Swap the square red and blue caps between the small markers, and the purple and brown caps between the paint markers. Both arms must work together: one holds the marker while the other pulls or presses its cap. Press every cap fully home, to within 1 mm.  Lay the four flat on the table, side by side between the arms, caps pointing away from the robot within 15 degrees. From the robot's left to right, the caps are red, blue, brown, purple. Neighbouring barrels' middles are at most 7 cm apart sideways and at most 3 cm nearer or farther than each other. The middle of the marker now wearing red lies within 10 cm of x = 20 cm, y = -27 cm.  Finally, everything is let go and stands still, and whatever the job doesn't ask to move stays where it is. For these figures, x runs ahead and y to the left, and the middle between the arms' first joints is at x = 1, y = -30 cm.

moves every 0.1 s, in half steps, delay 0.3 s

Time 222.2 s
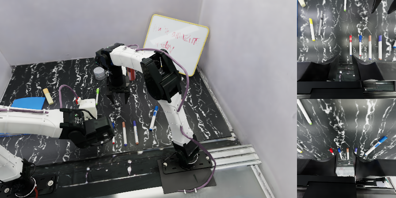C549 R470668394500600509599499512050 L447668352485566574599506515045

R498506498 L508476503503500492500
R498506498 L504484501501500494500
R498504500 L500494500
R498504500
R500504500
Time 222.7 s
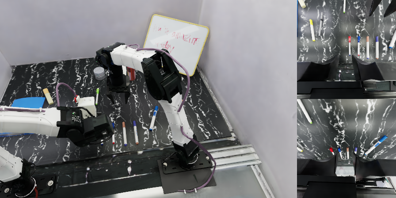C549 R470668394500600508599499512050 L448665352487565575599502515045

R500504500
hold
hold
hold
hold
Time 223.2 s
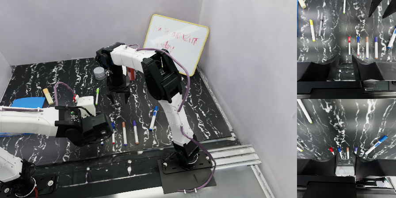C549 R470668394500600508599499512050 L448665352487565575599502515045

hold
hold
hold
hold
hold
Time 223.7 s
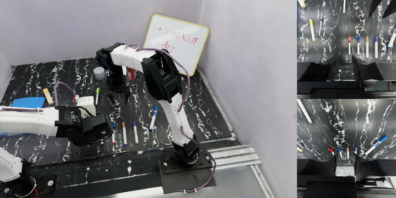C549 R470668394500600508599499512050 L448665352487565575599502515045

hold
hold
hold
hold
hold
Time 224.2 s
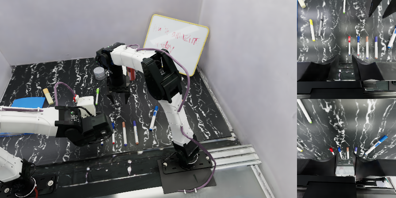C549 R470668394500600508599499512050 L448665352487565575599502515045

done
